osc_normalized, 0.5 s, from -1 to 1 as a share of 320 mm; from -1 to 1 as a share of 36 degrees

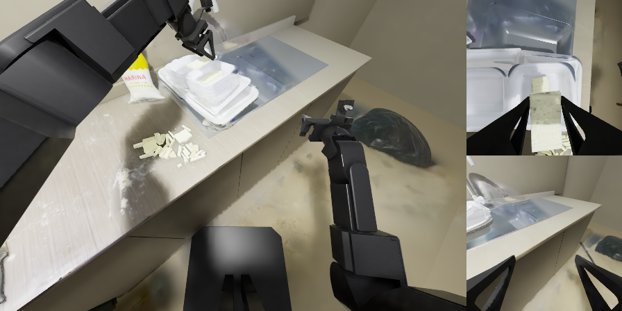R 587 -268 82, 96 -1 -26, -1 -100 0, 99. L 769 113 194, 22 -44 -87, -68 -71 19, 51. Base. Camera 218 25 461, 50 0 -87, 0 -100 0

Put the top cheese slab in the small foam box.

[0.000, 0.000, 0.000, 0.000, 0.000, 0.000, -0.98, 0.044, -0.019, -0.012, -0.008, 0.037, 0.022, 0.08, 0.000, 0.000, -0.003]
